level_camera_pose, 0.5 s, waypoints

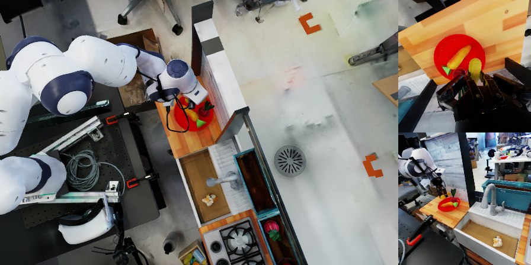R -21 1207 353, 17 99 0, -2 1 100, 30. Camera 1388, 0 99 17, 100 0 0
R495802338517599500498501600030

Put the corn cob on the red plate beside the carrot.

R495810339517599500499501600000
